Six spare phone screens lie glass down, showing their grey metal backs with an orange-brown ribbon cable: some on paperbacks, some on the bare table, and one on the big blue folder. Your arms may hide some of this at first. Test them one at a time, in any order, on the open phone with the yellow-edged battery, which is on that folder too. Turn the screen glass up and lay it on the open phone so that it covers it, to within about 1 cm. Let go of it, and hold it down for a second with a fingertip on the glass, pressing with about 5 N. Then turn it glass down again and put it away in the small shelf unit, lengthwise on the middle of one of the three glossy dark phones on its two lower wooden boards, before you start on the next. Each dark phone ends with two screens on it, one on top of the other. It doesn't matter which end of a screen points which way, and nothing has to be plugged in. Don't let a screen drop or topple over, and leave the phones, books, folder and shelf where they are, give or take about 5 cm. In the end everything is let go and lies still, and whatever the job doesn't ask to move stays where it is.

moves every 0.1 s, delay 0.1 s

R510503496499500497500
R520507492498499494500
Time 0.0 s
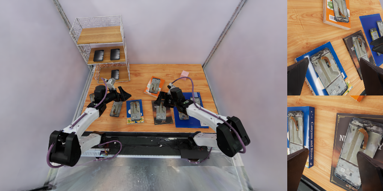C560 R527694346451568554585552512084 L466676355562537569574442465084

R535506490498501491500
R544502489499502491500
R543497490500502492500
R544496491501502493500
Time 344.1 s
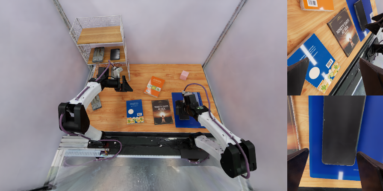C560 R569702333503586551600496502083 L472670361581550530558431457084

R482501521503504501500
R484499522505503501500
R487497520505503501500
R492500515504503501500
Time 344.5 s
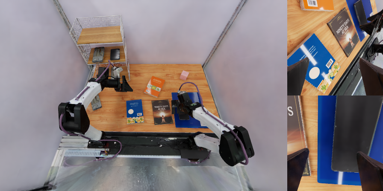C560 R564706336503588548600495502083 L472670361581550530558431457084

R496500512505503501500
R498501509505503501500
R500503506503502500500
R502507500
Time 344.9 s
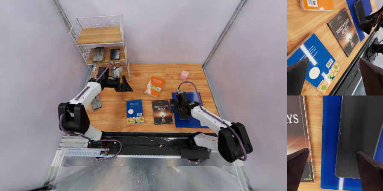C560 R563707339502586550600497501083 L472670361581550530558431457084

R503510496498502498500
R504511494497502498500
R504510495497502498500
R504508495498502498500
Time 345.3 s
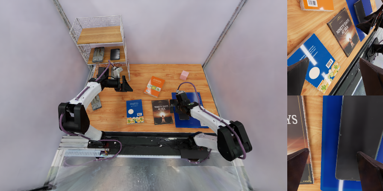C560 R563709338502587549600497501083 L472670361581550530558431457084

R503506495
R503504496
R503504497
R502503497
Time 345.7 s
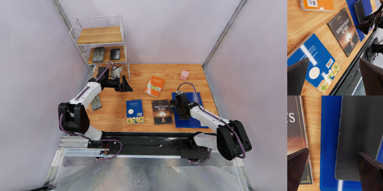C560 R563710338503588548600496501083 L472670361581550530558431457084

R502503498
R503503497
R502503498
R502502498
R501502498
R501502498
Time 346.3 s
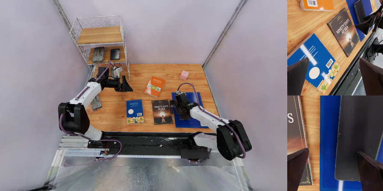C560 R563710338504587549600495500083 L472670361581550530558431457084

R501502498
R501502498
R501502498
R501502498
R501502498
R501502498
R501501498
R501501498
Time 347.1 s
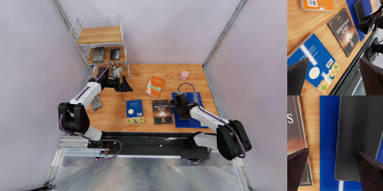C560 R563710338504587549600495500083 L472670361581550530558431457084

R501501498
R501501498
R501501498
R501501498
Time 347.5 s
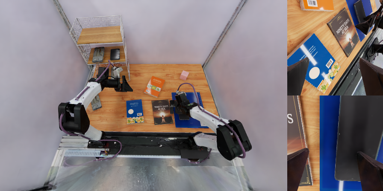C560 R563710338504587549600495500083 L472670361581550530558431457084

R501501498
R501501498
R501501498
R501501498
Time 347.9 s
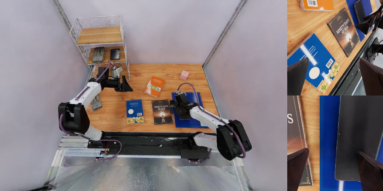C560 R563710338504587549600495500083 L472670361581550530558431457084

R501501498
R500501498
R499494505503500500500
R498486512506500501500
R498479517508500501500
R497472521510499501500
R497464518509499500500
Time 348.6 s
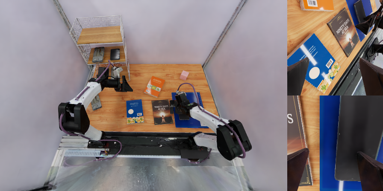C560 R563710338504587549600495500083 L472670361581550530558431457084

R498456515508499499500
R501451512508497497500
R505452506507494493500
R508467495504491490500
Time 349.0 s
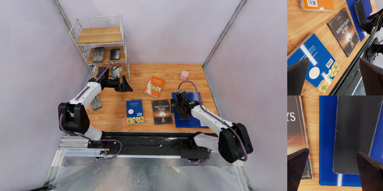C560 R564704337506587549600493501083 L472670361581550530558431457084

R508478490502489489500
R506485490502488490500
R505487495503491492500
R506492501504494495500
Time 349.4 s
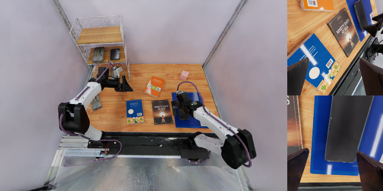C560 R567701333510588547598484509083 L472670361581550530558431457084

R507496505505496498500
R506497508506497500500
R504495511508497501500
R500492514509498502500
